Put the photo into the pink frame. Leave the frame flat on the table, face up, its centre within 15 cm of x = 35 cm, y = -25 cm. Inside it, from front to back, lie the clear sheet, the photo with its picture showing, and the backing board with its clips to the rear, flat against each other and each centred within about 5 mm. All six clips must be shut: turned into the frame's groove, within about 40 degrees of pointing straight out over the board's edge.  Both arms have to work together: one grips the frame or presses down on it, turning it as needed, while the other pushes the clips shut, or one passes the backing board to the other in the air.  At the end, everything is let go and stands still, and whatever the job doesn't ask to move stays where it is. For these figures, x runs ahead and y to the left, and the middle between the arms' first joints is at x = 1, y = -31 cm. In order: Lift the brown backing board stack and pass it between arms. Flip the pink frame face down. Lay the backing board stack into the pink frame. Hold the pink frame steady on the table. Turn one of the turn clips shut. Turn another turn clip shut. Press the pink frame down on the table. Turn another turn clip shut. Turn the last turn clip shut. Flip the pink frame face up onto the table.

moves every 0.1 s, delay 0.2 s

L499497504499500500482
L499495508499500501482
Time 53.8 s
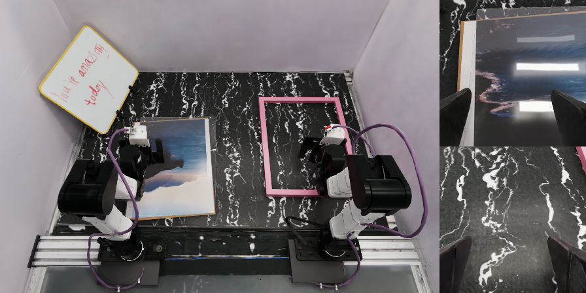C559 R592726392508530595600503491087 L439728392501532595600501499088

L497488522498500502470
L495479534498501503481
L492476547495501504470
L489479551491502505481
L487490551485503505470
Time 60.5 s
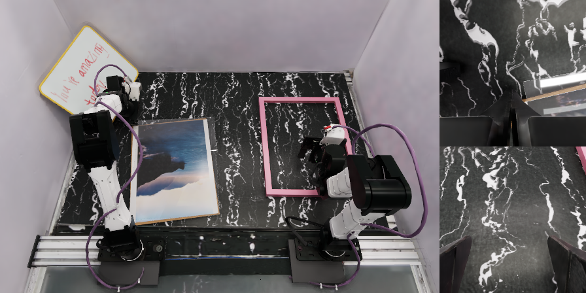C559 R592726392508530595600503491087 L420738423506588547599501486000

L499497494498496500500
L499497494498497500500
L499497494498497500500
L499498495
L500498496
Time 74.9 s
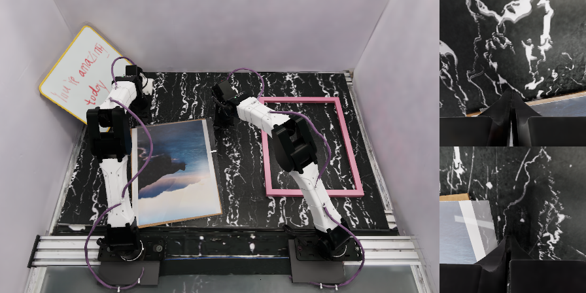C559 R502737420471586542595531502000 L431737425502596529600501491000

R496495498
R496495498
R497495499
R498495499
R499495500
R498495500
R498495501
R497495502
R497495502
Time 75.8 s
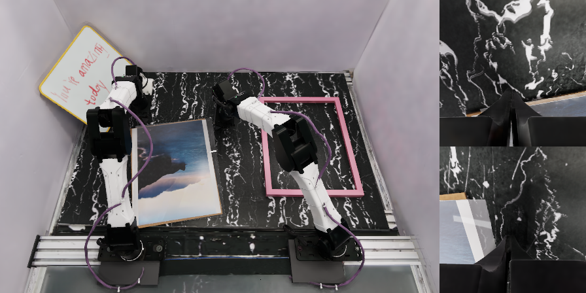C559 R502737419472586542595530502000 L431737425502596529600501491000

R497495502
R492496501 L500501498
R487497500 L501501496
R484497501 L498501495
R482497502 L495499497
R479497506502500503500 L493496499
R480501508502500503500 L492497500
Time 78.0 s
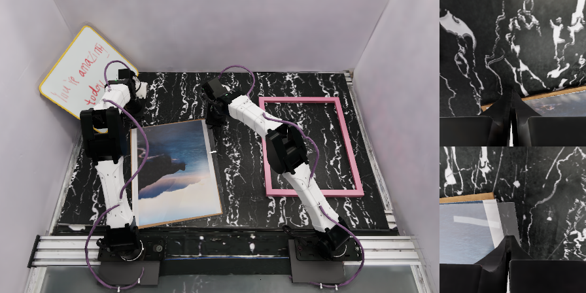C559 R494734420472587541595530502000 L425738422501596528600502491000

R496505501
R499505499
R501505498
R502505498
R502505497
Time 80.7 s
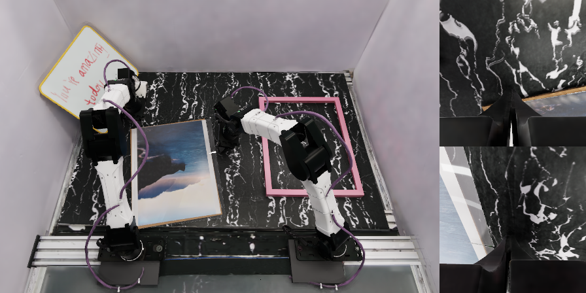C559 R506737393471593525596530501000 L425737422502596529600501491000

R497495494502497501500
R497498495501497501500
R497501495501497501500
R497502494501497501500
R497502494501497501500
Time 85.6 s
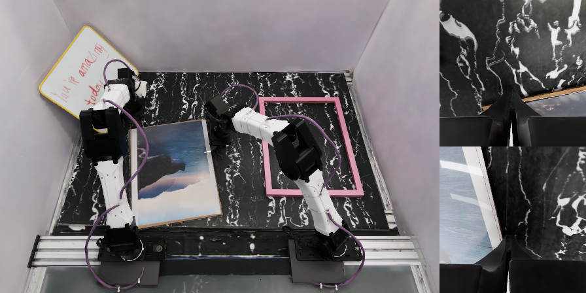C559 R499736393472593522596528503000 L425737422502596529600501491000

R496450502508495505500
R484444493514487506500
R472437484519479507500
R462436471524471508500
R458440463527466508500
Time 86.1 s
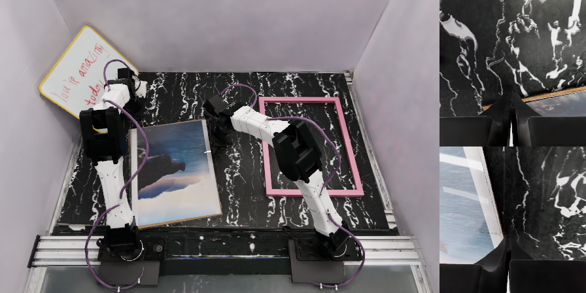C559 R497733388472594520596526510000 L425737422502596529600501491000

R460450460529464507500
R462457461530464507500
R465461461530464507500
R466461461531464508500
R467460459531464509500
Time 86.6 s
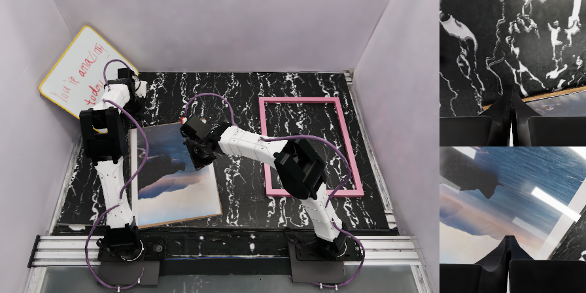C559 R481727364461589523580520557000 L425737422502596529600501491000

R468461457531464510500
R471463455531464511500
R473465454530464511500
R477471453529464511500
R479476452529464511500
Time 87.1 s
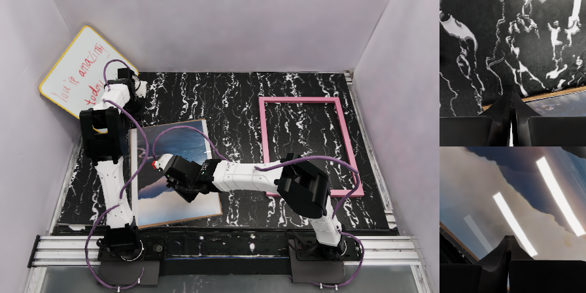C559 R473729338450584522542501591000 L425737422502596529600501491000

R483481457526468510500
R486484463524471510500
R485479479519479511500
R486476492515486511500
R485471505510493511500
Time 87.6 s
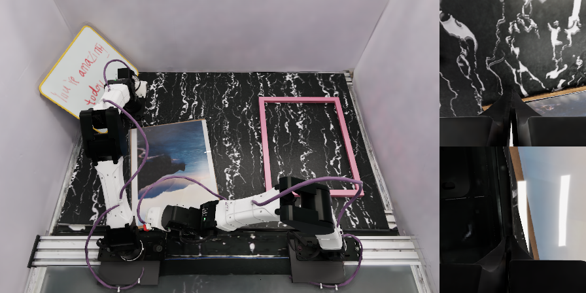C559 R472736316444581517502481598000 L425737422502596529600501491000

R486470511507497511500
R489471512505499510500
R490472511504500510500
R491473511504500510500
R491473511503500509500
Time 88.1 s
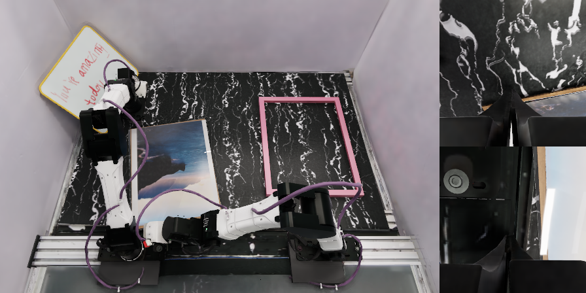C559 R471736313441579517493474596000 L425737422502596529600501491000

R492474510503500509500
R492474508502501508500
R494481505501501506500
R498492504
R501503503
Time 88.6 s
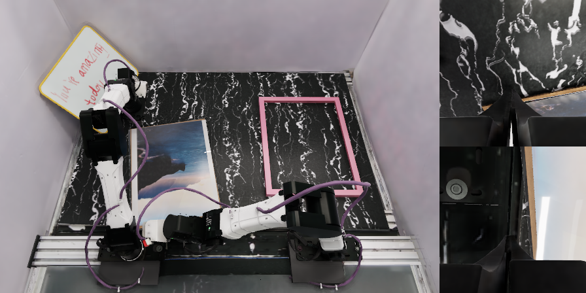C559 R468729314434572519494470595000 L425737422502596529600501491000

R503507503
R502507501
R502506500
R502506499
R502506499
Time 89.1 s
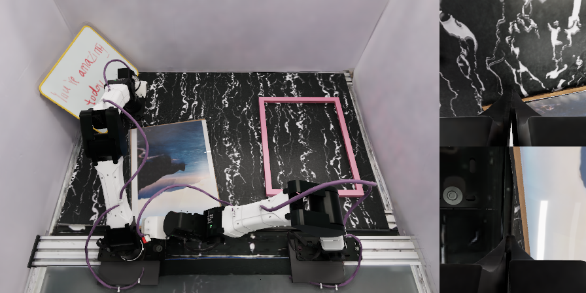C559 R468728315433572519495470595000 L425737422502596529600501491000

R502506499
R502506499
R501505499
R501504499
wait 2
R498498499
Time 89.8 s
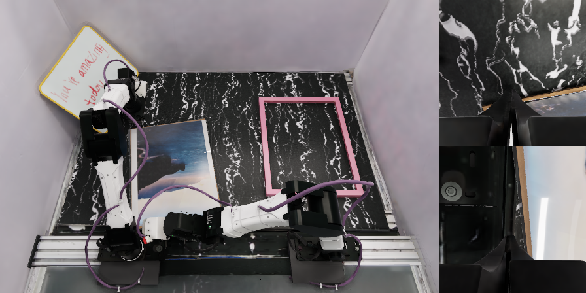C559 R469730315435573519495470595000 L425737422502596529600501491000

R498498499
R499498499
R499498499
R498498499
R498498500
R499498500
hold
R495502502
R492505504
R490508506
R491506506
R492503505500501502500
R490500504500501504500
R489501503500500504500
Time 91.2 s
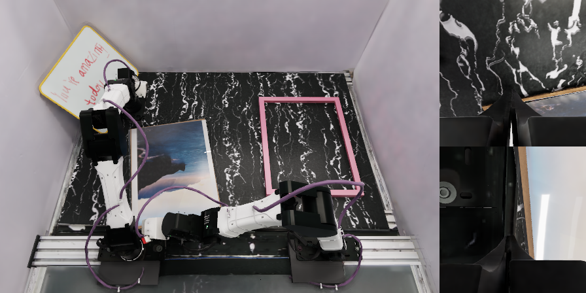C559 R469734316437575520495470595000 L425737422502596529600501491000

R489503504500500504500
R490504504500501503500
R491501504500501504500
R491498504500500504500
R492495503500500504500
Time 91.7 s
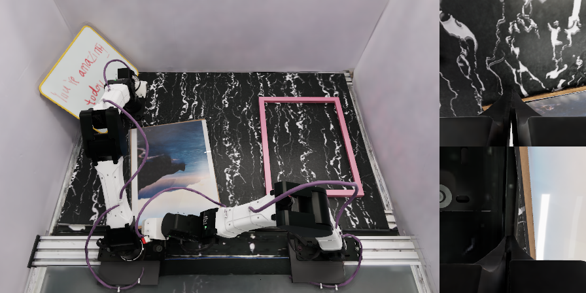C559 R468737317437575520495470595000 L425737422502596529600501491000

R493495503500500504500
R494496503500500503500
R494496503500500503500
R495497502
R496497501
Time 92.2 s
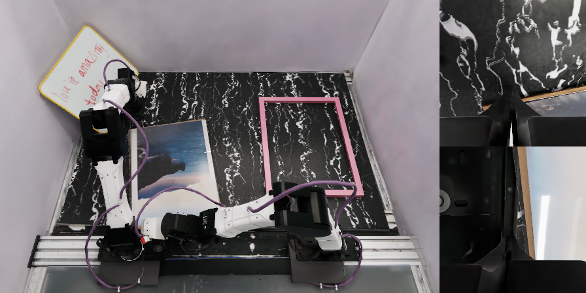C559 R467736317436574520496470595000 L425737422502596529600501491000

R497498500
R498499499
hold
hold
hold
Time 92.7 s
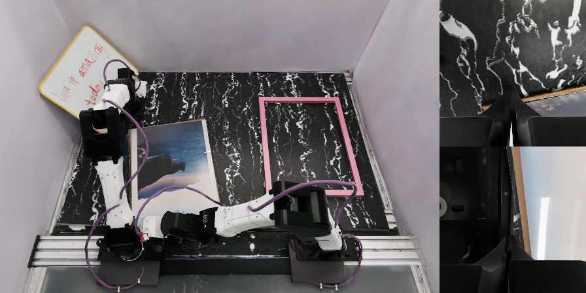C559 R466735318435573521497470595000 L425737422502596529600501491000

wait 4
R500501502
R500503504
R500503505
R500502506
R499500505
R498499505
R498499503
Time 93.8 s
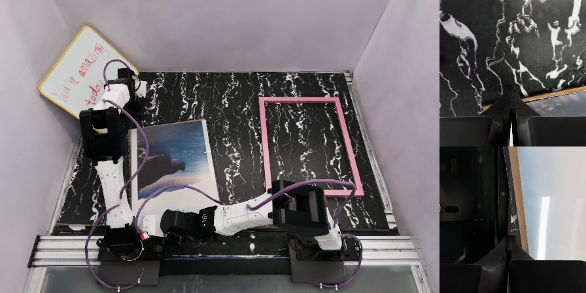C559 R466736319435573521497470595000 L425737422502596529600501491000

R499499502
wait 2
R499499502
R499500503
R499500504
R499500504
R499500503
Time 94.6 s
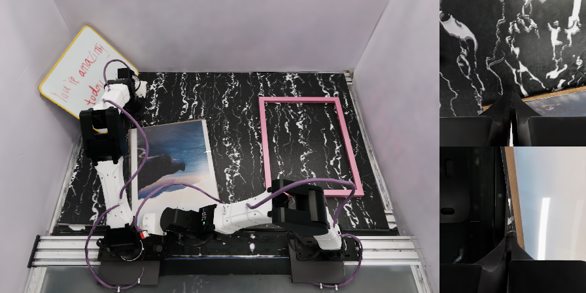C559 R465736320435573520496471595000 L425737422502596529600501491000

R499499502
hold
hold
R501497497 L500490504
R502494492 L499480508
R502476492 L491470492498503495514
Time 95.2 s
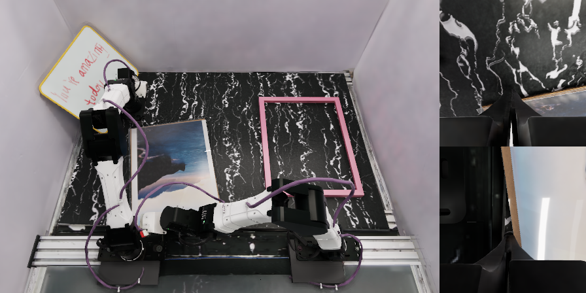C559 R465736320435573520496470595000 L425737422502596529600501491000

R502458494 L484469471495506490510
R503457496 L481481441488508484519
R503460496 L481478427486509479509
R506468501499504501500 L492478422484510474517
R510477506497506500500 L504482421482511469511
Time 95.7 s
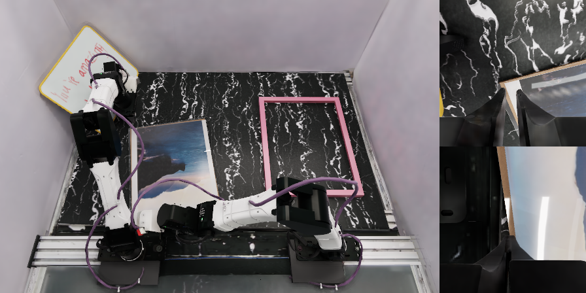C559 R464730321435573520496470595000 L419728417509596527599494489015

R514477521492514500500 L515491420480509464518
R516472534488520502500 L523496417478507460511
R518470550483528505500 L528495420480503456517
R521472557480533506500 L530493426483500455511
R526479555477535506500 L531495435489495454508
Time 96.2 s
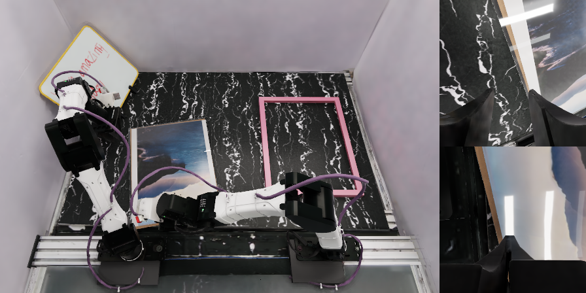C559 R466723330437574524511477597000 L413723390545589505589456490041

R528486551476535505500 L531497444494491454500
R531491547475535504500 L530506456499486455500
R532494545474535504500 L526513466503482457500
R534499543474536504500 L521510481503485468500
R536507541474536503500 L517505493503491478500
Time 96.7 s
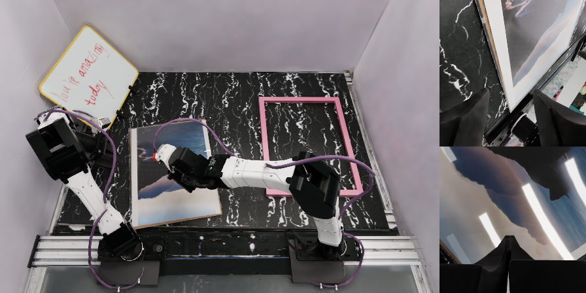C559 R474719354444576533549499587000 L418725369577564505563423504049

R539516537473536502500 L513498502503495487500
R540522534472535501500 L513494503502498491500
R542526531472535500500 L512495501500498492500
R542527530472536500500 L512496499499499492500
R539528523474533500500 L511497498498499493500
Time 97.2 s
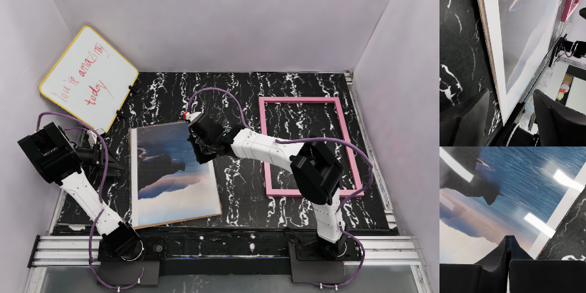C559 R488721377456582536583524550000 L420728366586549515549413506049

R536530517475530499500 L509498497497499494500
R527526506480523498500 L506498497496500495500
R519520499483517498500 L503499497497500497500
R509517492488510499500 L501499498
R502515490492506499500
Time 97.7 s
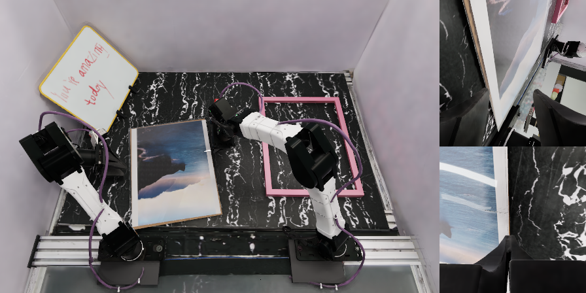C559 R501730390467590530594531512000 L423727366589543516542410507049

R497517488494503499500
R496520489495502499500
R498517490496502499500
R499512490497502499500
R497510489497501499500
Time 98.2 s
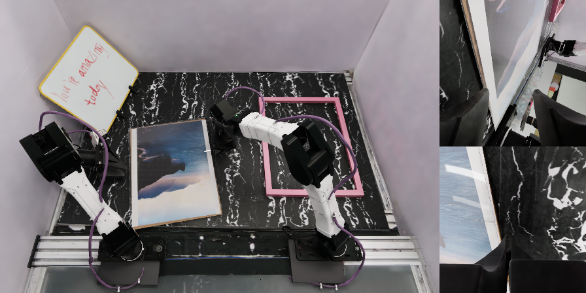C559 R501735390468591527595532506000 L423727366589543515542410508049

R494512487497501499500
R495512486496501498500
R496512485496501498500
R498509485496500498500
R499506487497500498500
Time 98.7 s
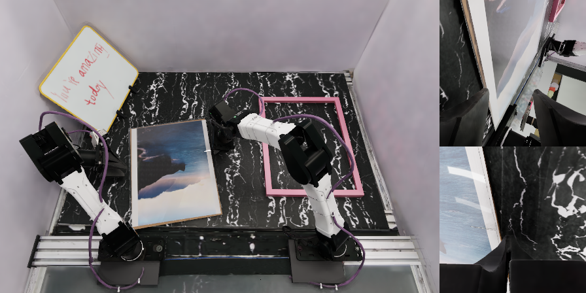C559 R500736390467590528594532506000 L423727366589543515542410508049

R499505488497500498500
R499505488497500498500
R500505488497500498500
R502505490497501498500
R504505493497501498500
R505505494498501498500
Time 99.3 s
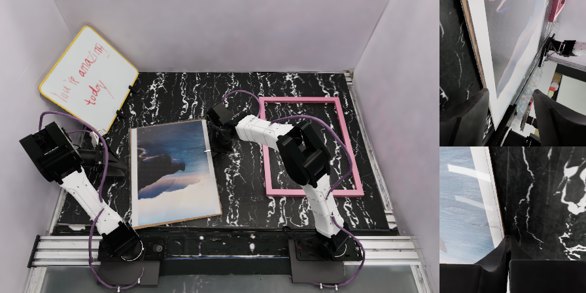C559 R498736388467591527594533506000 L423727366589543515542410508049

R504505495
R504504496
R504503497
R503503497
R503503497
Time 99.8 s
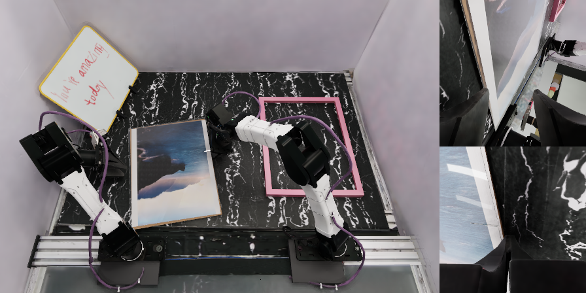C559 R498737387468591526595532504000 L423727366589543515542410508049

R503503498
R503503498
R503503498
R503503498
R503503498
R503503498
R503503498
R503502498 L501506501
R503502498 L502512501
R503502498 L502518501
R502502498 L504522500
R502502499 L505519499
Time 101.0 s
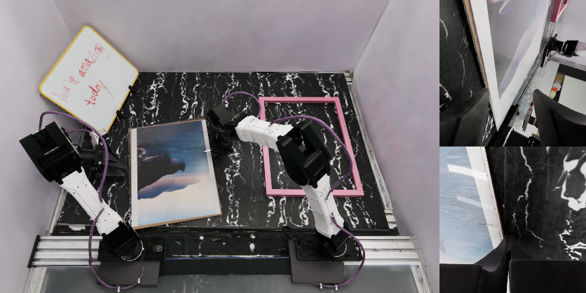C559 R498737387468591526594533504000 L422728367588544516544410506049

R502502499 L506516497497499498500
R502502499 L515511498497499497500
R502502499 L525508500497499497500
R502502499 L533506502497499497500
R502502499 L535502507499498498500
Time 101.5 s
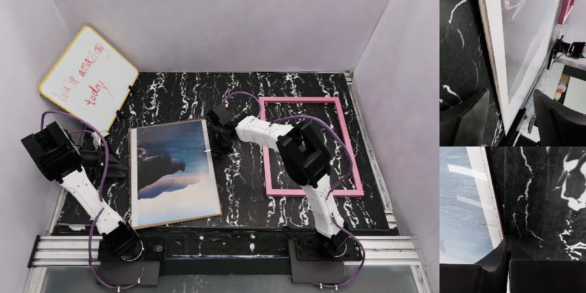C559 R498737387467591526594533504000 L424733366588545514545411506049

R502502499 L526488509502497499494
R501502499 L520477510503497499494
R501502499 L519469509501496496489
L521463506499496494492
L523461504498496492488
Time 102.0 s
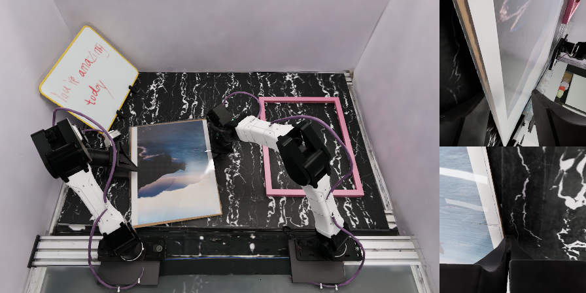C559 R499737387468591527595532504000 L431732368586549513549413504043

R499502499 L525460502497496491492
L527459501496496490488
R499502499 L528459501496496490492
L530459501496496490488
R499502499 L530459502497496491492
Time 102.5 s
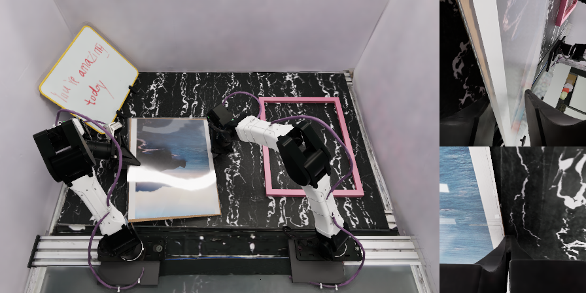C559 R499737387469591527595531504000 L436722369586550513550414503026

R499502499 L525468501497495491494
R499502499 L518476500497495491500
R499501499 L513485499497495491481
R499502499 L511490499497496491481
L510490498497497492489
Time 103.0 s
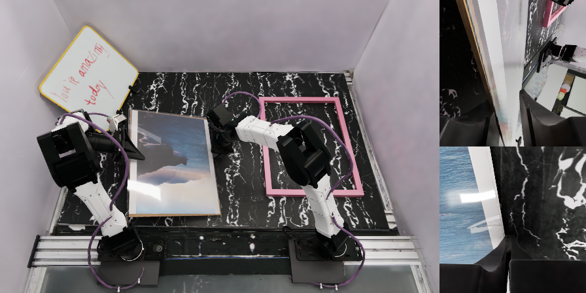C559 R499737387469591527595531504000 L441714370586550514549413504011

R499501499 L506498499500499496495
R499501499 L506498499500499496495
R498501499 L505498499500499497500
R497501499 L504498500
R497501499 L503498501
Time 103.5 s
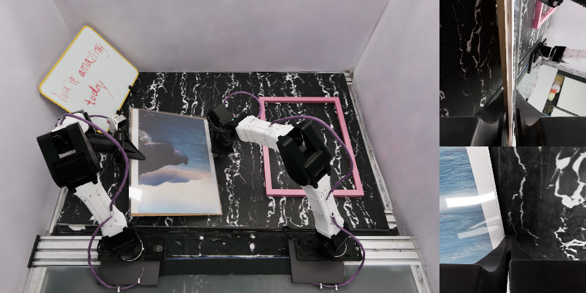C559 R500737387470591527595530503000 L442713370588545515544411507005

R496501499 L503498501
R496501499 L503498501
R496501499 L503498501
R496501500 L502498502
R496501500 L502498502
R496501500 L502498502
R496501499 L502498502
R496501499 L502498502
R496501499 L502498502
R496501499 L502498502
R496501499 L502498502
R497498500 L500492502500499499496
R498495500 L499485502500497499496
R503484503501499502514 L495466502499493500496
R508474506503499503508 L491447502499489500496
R519459513508500503512 L485426502500484502496
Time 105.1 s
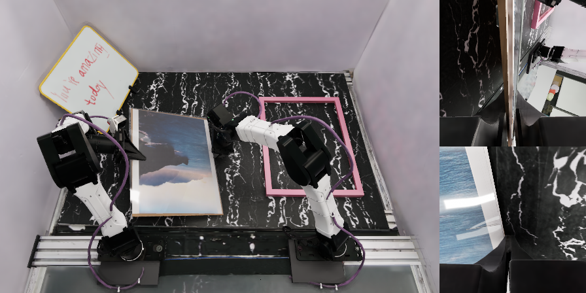C559 R500737387470592527595530503000 L443711370588545516544410507004

R528446523515501503500 L481411502501480503496
R538436536523503503511 L479405500505479506496
R544428552532505504507 L479405497508480509496
R550432560536506502511 L482414495513484514496
R553440563538506499507 L483423494517487520496
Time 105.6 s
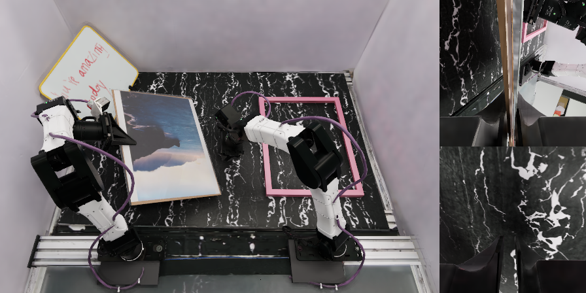C559 R514732385478593529597522504018 L438684372579550535552415505004

R555456559535506495511 L484436494521492525496
R557469554532506492507 L483444495523494530496
R550479548528506492505 L483452496525498534496
R544483545525505493500 L482458498526500537496
R527478544523504496500 L484464499527504540496
